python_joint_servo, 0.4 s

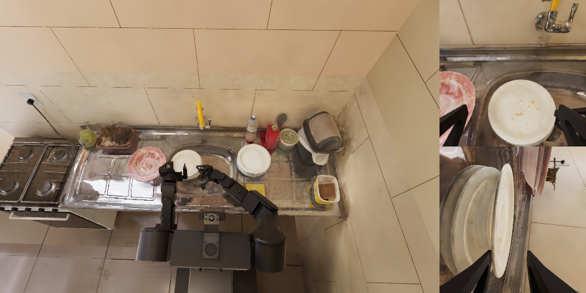R joints -33 9 60 -64 61 -2 -15, 489 114 23, 46 87 -19, 6 18 98, 39. L joints 3 -6 2 121 6 1 -55, 441 226 173, 93 -1 -37, -1 -100 -1, 99. Camera -90 -38 1305, 50 2 -87, 2 -100 -1
right.servo_j([-0.580, 0.154, 1.055, -1.121, 1.064, -0.042, -0.267])
right.gripper.move(0.039)
left.servo_j([0.047, -0.103, 0.031, 2.104, 0.098, 0.020, -0.956])
left.gripper.move(0.099)

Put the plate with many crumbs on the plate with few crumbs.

right.servo_j([-0.567, 0.150, 1.059, -1.085, 1.067, -0.052, -0.275])
right.gripper.move(0.053)
